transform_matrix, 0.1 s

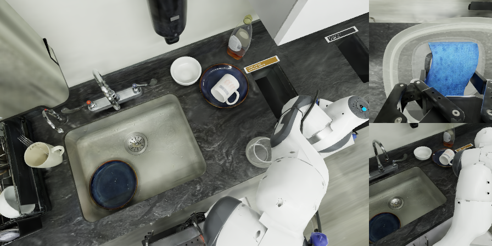R 378 -622 19, 0 -1 -100, -3 100 -1, 79. Camera 359 -116 884, 26 -10 -96, -36 -93 0
matrix: -1.000 -0.029 0.003 0.378 -0.029 1.000 -0.006 -0.622 -0.002 -0.006 -1.000 0.019; gripper: 0.079

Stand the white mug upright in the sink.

matrix: -0.999 -0.031 0.004 0.378 -0.031 1.000 0.001 -0.619 -0.004 0.001 -1.000 0.048
